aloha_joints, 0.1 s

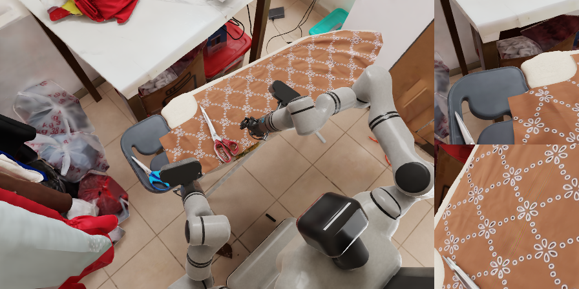R joints 63 76 -118 -104 -118 -94 319, 415 -148 99, 42 2 -91, -85 -34 -40, 33. L joints -47 -107 82 118 148 108 -197, 444 106 147, 62 -28 -73, -42 -91 -2, 61. Camera 171 223 1034, 27 -26 -93, -68 -73 0
[-0.816, -1.875, 1.424, 2.060, 2.591, 1.879, -3.434, 0.98, 1.097, 1.329, -2.051, -1.819, -2.057, -1.635, 5.576, 0.54]

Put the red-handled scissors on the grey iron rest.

[-0.863, -1.940, 1.551, 2.025, 2.715, 1.828, -3.535, 0.92, 1.044, 1.276, -2.002, -1.797, -1.982, -1.656, 5.572, 0.55]
